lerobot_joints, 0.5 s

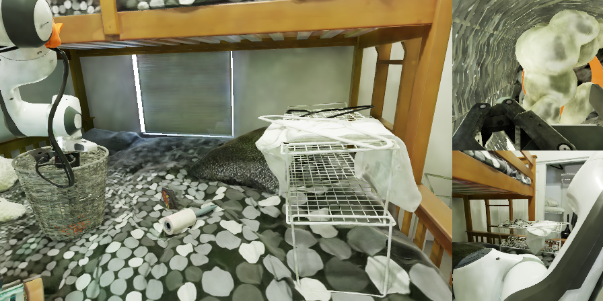R joints 49 30 19 -113 -7 131 62, 203 528 135, -17 -13 -98, -15 98 -11, 76. Camera 193 -470 560, 52 80 -30, 83 -55 -4
{"j1.pos": 48.9, "j2.pos": 29.8, "j3.pos": 18.5, "j4.pos": -112.6, "j5.pos": -6.5, "j6.pos": 130.9, "j7.pos": 61.8, "grip.pos": 85}

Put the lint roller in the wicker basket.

{"j1.pos": 46.1, "j2.pos": 18.0, "j3.pos": 21.1, "j4.pos": -110.2, "j5.pos": -2.0, "j6.pos": 116.9, "j7.pos": 58.9, "grip.pos": 85}
